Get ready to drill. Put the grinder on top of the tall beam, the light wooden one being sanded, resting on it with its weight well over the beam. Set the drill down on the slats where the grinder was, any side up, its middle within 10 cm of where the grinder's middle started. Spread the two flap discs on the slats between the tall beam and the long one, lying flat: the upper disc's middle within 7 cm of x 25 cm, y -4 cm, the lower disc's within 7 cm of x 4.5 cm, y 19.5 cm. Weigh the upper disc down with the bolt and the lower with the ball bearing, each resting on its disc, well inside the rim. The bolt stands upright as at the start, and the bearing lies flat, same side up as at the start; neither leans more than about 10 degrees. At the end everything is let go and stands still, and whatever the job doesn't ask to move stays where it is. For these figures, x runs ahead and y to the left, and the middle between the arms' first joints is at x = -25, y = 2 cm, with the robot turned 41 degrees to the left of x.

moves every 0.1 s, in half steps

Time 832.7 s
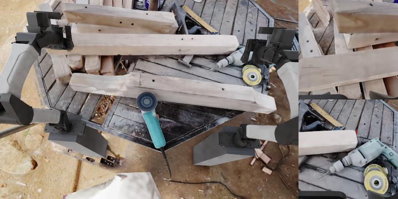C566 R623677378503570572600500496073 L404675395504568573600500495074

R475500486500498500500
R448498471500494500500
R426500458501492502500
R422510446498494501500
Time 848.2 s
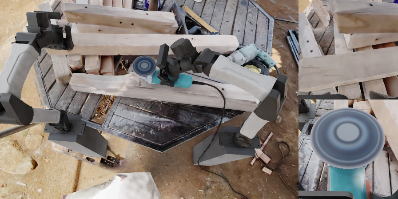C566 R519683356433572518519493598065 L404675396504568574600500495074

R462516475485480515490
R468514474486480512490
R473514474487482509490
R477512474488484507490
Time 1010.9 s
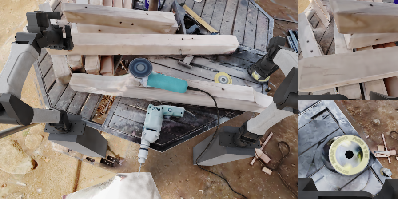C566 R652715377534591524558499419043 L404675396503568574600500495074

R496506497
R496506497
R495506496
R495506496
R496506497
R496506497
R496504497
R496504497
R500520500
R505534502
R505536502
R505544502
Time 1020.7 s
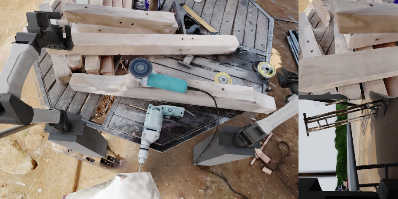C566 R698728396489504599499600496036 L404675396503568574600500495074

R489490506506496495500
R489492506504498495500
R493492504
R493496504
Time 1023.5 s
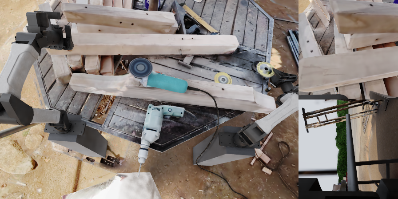C566 R687730397487503599498600497036 L404675396503568574600500495074

R505472506503502494500
R507474505503502494500
R508482503
R507494501
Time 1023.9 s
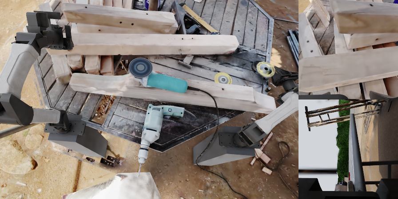C566 R688726398486502599501600498036 L404675396503568574600500495074

R504504500
R502506499
R502506499
R502506499
R501506497
R499506498
R500504500
R500504500
R500504500
R500504500
R494506501
R489508501
R491508500
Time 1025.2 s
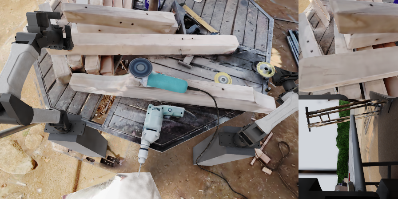C566 R688726398487502599501600498036 L404675396503568574600500495074

R491508500
R492504502
R492504502
R492504502
R494504501
R494502501
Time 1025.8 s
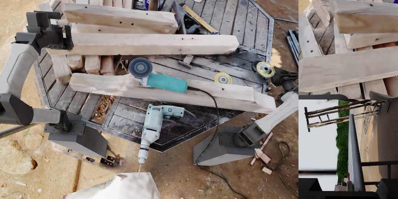C566 R687727398487502599500600498036 L404675396503568574600500495074

hold
hold
hold
hold
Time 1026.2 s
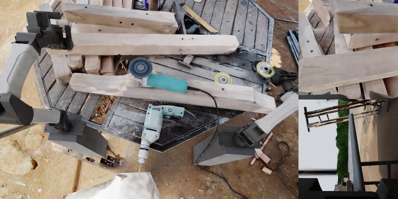C566 R687727398487502599500600498036 L404675396503568574600500495074

R500500500502500499464
R500500500502500499464
R502502499500500500478
R500504500498500501491
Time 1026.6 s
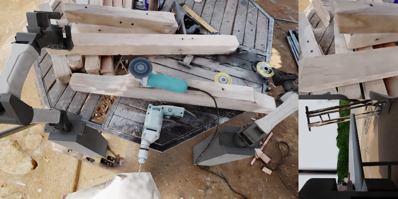C566 R687726398487501599501600499010 L404675396503568574600500495074

R500506500498500501491
R500506500498500501491
R500504500
R500506500
R500504500
R500504500
R500504500
R502504499
R502504499
R500504500
R500504500
R500504500
R502504499
R500504500
R500504500
R503486501502500499491
R505470502504500495491
R503452505504500487491
R499434507507498478491
R488422511506498468491
R475414513506496461491
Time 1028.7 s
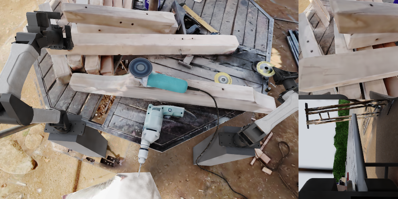C566 R687724399487503599507600498010 L404675396503568574600500495074

R467410515506496456491
R465412516505496454491
R467420515504498453491
R468428512503498453491
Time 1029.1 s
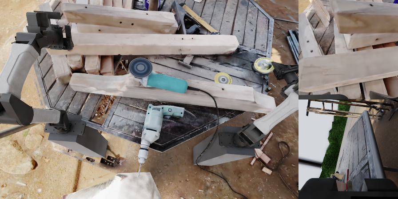C566 R681715401485507599528596498010 L404675396503568574600500495074

R470434511501500454491
R469438510499502455491
R471442509499506455491
R471444509499506455491
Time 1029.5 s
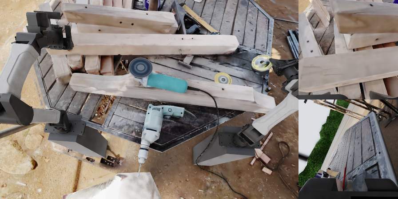C566 R674709402487514598551586495010 L404675396503568574600500495074

R473448509497510456491
R475450509497512456491
R477452508497514456491
R480454508498516458491
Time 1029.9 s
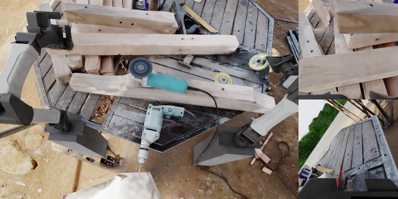C566 R668706404493522597568572489010 L404675396503568574600500495074

R481456508500516457491
R483458507500518457491
R483456507500518457491
R484452508500520457491
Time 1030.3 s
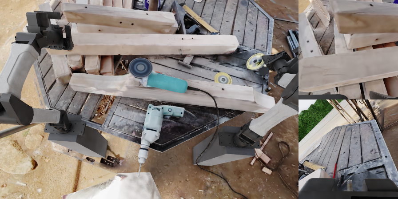C566 R663706404502528596581556482010 L404675396503568574600500495074

R487448509503520458491
R489446508505520457491
R490448507505520457491
R489448506504520460491
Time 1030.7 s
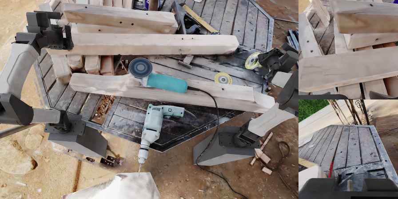C566 R658704405511531594589539476010 L404675396503568574600500495074

R498448505507518469491
R502448504508518473491
R504448503510516477491
R499448503510516477491
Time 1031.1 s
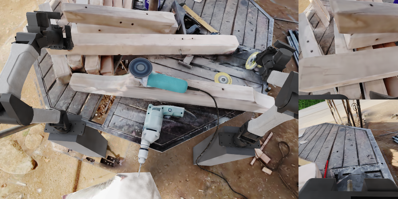C566 R656704406522533592593522470010 L404675396503568574600500495074

R498446505513512482491
R495444507515512481491
R497444506515512481491
R496442505515512481491
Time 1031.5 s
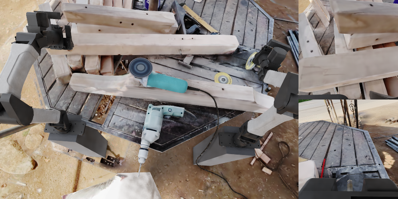C566 R654704406528534590594511467010 L404675396503568574600500495074

R499440507517510489491
R505440506520508494491
R507442505520506499491
R505444506520504499491
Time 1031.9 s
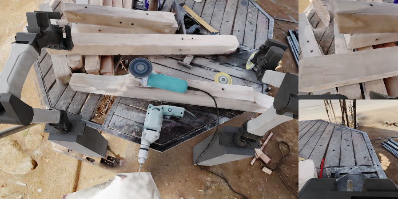C566 R653703406531533589594507466010 L404675396503568574600500495074

R504444507521504500491
R501448506519504501491
R501462506516502501491
R499478507513502502491
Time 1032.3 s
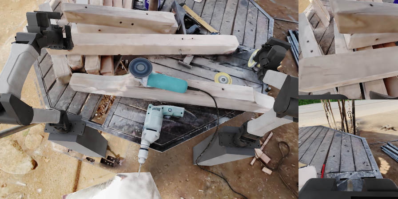C566 R654697406532528591593508465010 L404675396503568574600500495074

R499488507508500503491
R498494505
R500496504
hold
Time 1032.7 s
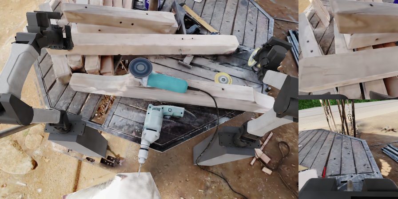C566 R654696406532525591593509464010 L404675396503568574600500495074

hold
hold
R498504501
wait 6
R491486521499506498491
R478466541499512498491
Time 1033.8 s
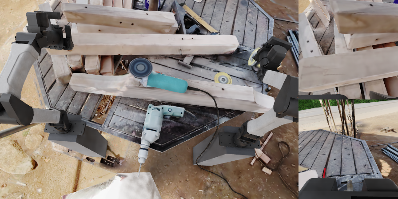C566 R653695407533525591593509464010 L404675396503568574600500495074

R467444567499518498491
R463432580500524500491
R468442578496530500491
R473462569488534502491
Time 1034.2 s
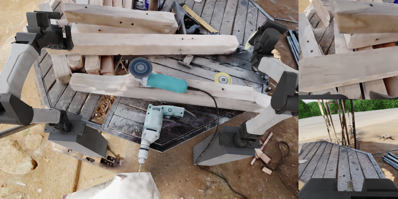C566 R644679422538516591591511460010 L404675396503568574600500495074

R475486560483532502491
R476500553480532501491
R483512536480528501491
R479516538482526500491
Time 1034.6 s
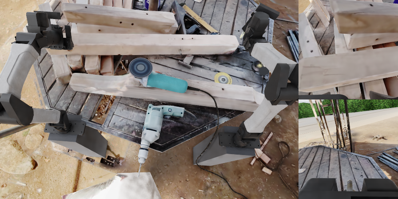C566 R637673433548518586586511450010 L404675396503568574600500495074

R474514541484524499491
R477512537486522498491
R468510542486520498491
R466508543486520498491
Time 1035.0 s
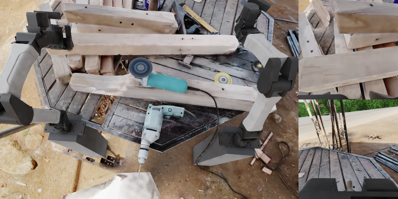C566 R631671442554518582582510444010 L404675396503568574600500495074

R473510539487518498491
R465520536486518498491
R459530537485520497491
R468534530485518497491
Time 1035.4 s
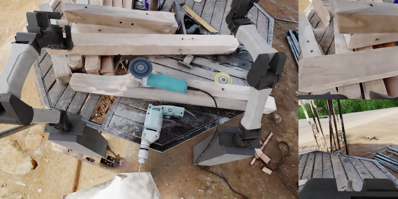C566 R624668452559517579579511439010 L404675396503568574600500495074

R466552520482516496491
R464568512481518494491
R468576512484518495491
R467588506484518495491
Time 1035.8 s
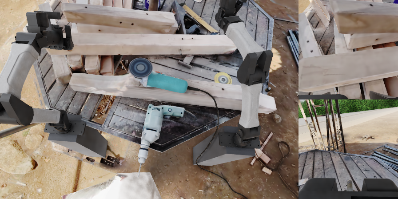C566 R616674456563518575575509435010 L404675396503568574600500495074

R478592496484518495491
R488586490488518495491
R501560488491514496491
R507552487494514497491
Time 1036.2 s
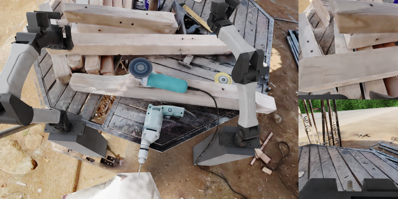C566 R613683456567520572572506431010 L404675396503568574600500495074

R508556489495512498491
R503564489495512498491
R501558493495508498491
R499554494495508498491
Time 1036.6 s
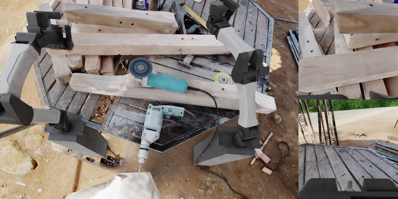C566 R614687455569520569570506428010 L404675396503568574600500495074

R497552495495506498491
R497552495496506497491
R497556495495506498491
R497556495494506497491
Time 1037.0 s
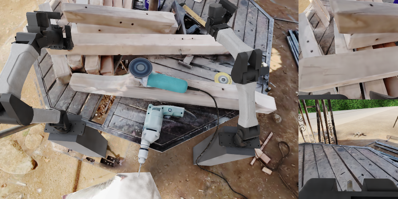C566 R614690454570520568569506427010 L404675396503568574600500495074

R497552495495508498491
R497546495495506498491
R497542495495506498491
R500538496494504497491
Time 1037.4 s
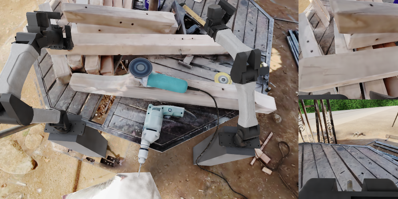C566 R614691454571521567568506427010 L404675396503568574600500495074

R500536496494504497491
R500536496494504497491
R500536496494504497491
R500534496494502497491
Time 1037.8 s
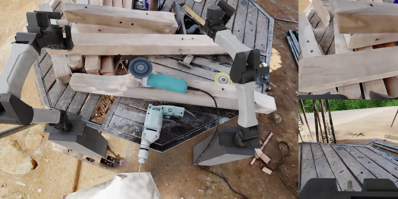C566 R614694454572521566567505426010 L404675396503568574600500495074

R498524496
R499510498
R500496500
R500490500
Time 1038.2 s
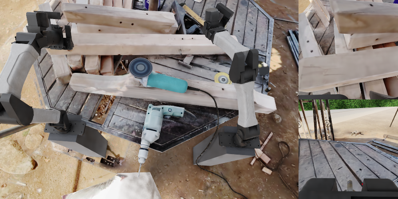C566 R613697454572521566567503426010 L404675396503568574600500495074

R500490500
R500492500
R500492500
R500494500
R500492500
R500494500
R500494500
R500494500
R500500496502502499491
R500508491502504499491
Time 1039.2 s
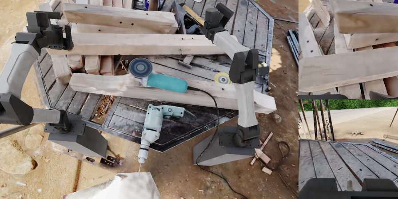C566 R613697454573521565566503425010 L404675396503568574600500495074

R501514488502506499491
R499512489504506498491
R499504494504504500491
R499504498505504502491
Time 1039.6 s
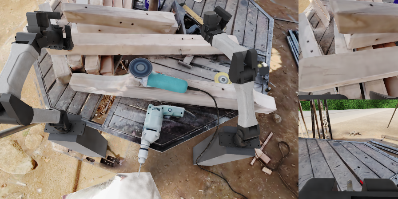C566 R613700452574521564565502424010 L404675396503568574600500495074

R502504499
R502510499
R502516499
R502514499
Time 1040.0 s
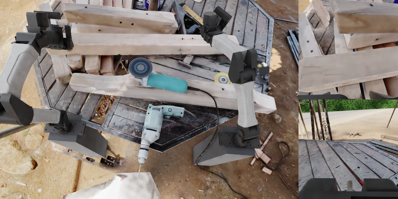C566 R613700452575519564564503424010 L404675396503568574600500495074

R500514500
R500514500
R500514500
R500514500
R500514500
R500514500
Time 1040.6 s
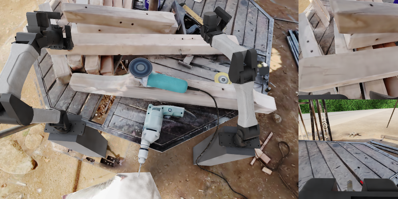C566 R613700452575519564564504423010 L404675396503568574600500495074

R500514500
R500514500
R500514500
R500514500
R500514500
R500514500
R505514502
R513516502
